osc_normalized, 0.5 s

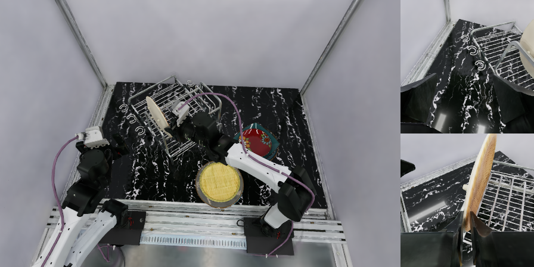R 291 113 295, 47 86 -20, 87 -48 -3, 6. L 228 322 290, 95 26 -16, 27 -96 8, 87. Camera -144 -25 994, 51 2 -86, 5 -100 1

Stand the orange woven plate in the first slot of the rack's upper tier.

[0.000, -0.002, -0.002, 0.007, -0.001, 0.008, 1.00, 0.000, 0.000, 0.000, 0.000, 0.000, 0.000, -1.00]
